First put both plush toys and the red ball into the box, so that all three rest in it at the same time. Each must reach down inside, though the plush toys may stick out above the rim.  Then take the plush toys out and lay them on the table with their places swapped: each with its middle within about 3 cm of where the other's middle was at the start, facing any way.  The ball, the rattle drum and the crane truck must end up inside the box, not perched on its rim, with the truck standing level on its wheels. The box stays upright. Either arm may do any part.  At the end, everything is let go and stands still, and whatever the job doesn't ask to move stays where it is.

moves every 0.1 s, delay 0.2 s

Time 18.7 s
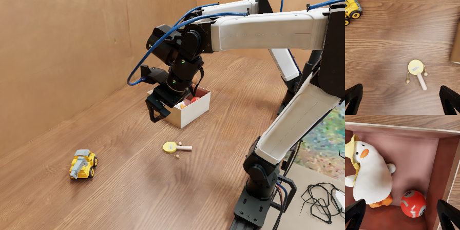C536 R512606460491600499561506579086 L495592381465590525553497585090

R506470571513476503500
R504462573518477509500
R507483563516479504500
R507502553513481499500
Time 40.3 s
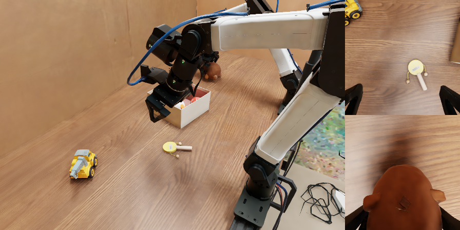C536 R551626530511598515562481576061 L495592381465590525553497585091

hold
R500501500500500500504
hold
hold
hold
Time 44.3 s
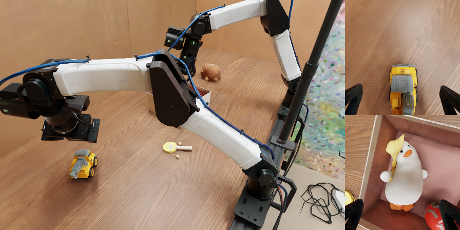C536 R505607444473596491543521588091 L436608371495587549600506501091

L502501501503501499500
L502502500
L502503500
R500498501 L502503500
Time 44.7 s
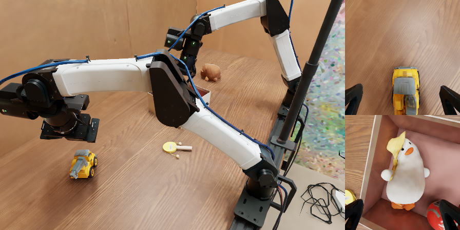C536 R505607443473596489544522587091 L435607372494585552600507500091

R500498501 L502503500
R500498501 L502503500
R499498501 L502503500
R499497501 L501503500
R499497500
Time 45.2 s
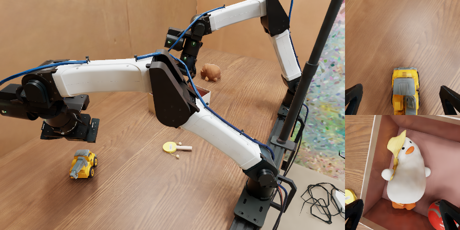C536 R506607443473596489544523587091 L436607372494585553600507500091

R499498500
R499498501
R499498501
R499498500
R499498500
R499498501
R499498501
R499498500
R499498500
R499498500
R499498501
R500513500501500498500 L499507499499499498500
R500528499503501497500 L498514497498498497500
R501542498505501495496 L496524496496497495500
R507555497507501492500 L496528495495496495500
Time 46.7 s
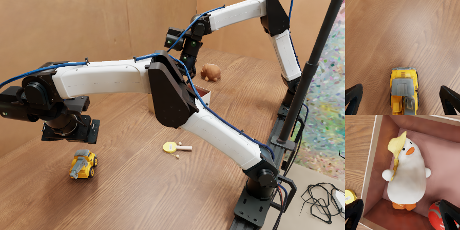C536 R504607443471595489544524587091 L436609372496585552600505500091

R509559495506501491494 L494526496496496496500
R510557495504501491500 L495522497496497497500
R510549496503501493495 L494518498497498499500
R509544497502501493500 L494515498498499500500
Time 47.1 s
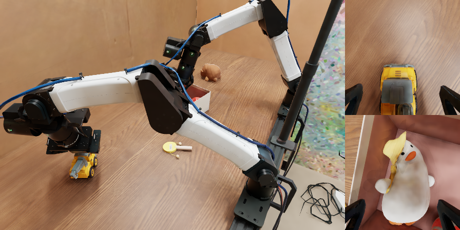C536 R503617442471595493544520588085 L436620371502587550600496502091

R508529497502501495500 L494506499499499501486
R507516497501501497500 L494501500499499502486
R507512498501501497495 L494498500499499503480
R507511498501501496495 L494496500499499503486
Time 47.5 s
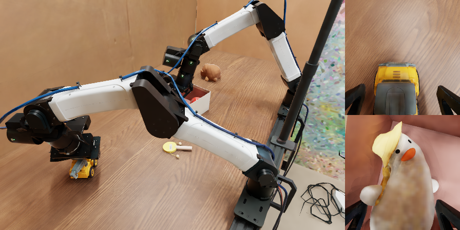C536 R503623441471596494544519588081 L436625370504587549600493503081

R507510498501500497495 L496496499499500502481
R507510498501500497500 L497496499499500502487
R507511498501500497460 L497496500499500502460
R507511498501500497460 L497496500499500502460
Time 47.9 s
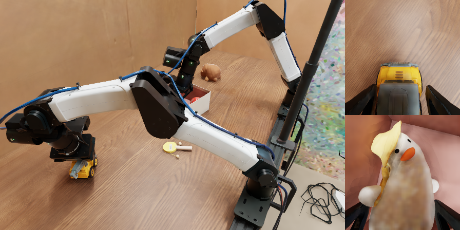C536 R503624441471596494545519587075 L436625370503587548600495503055

R506510498501500497460 L499497497498500501460
R506508498501500497460 L499498496498499500460
R504494499501500498460 L500479497498498502460
R502480500 L501459498499497505490
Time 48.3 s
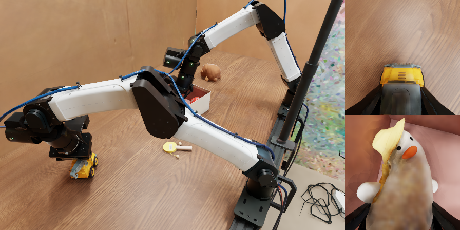C536 R503624441472596495545518588061 L435624371502587549600496503042

R501457502 L511448510498493503490
R498436503 L520438522499488502490
R492418513499500507490 L533437541500484503490
R490406522499499511490 L542444557501482504490
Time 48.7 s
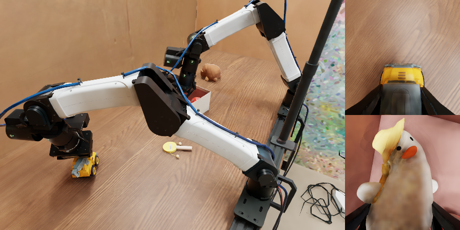C536 R508622441481598496546513588061 L437621370502588547599493508042

R499420543499499511490 L552453564501479501490
R506438563499499511490 L556460564501477499490
R517464575499498507490 L555463560501474499490
R522480577499496504490 L553464558501472499490
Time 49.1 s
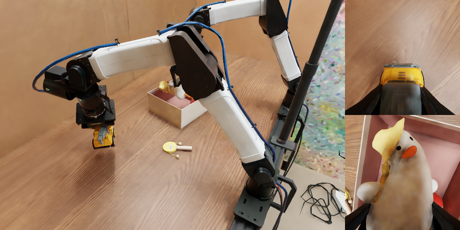C536 R509601449480598496547513587061 L451608390492588546598497522042

R523488575499493503490 L551463556501471500490
R521491575498492503490 L550463556501470501490
R519505568498492504490 L547465556500470501490
R515520563498492505490 L544468556500469501490
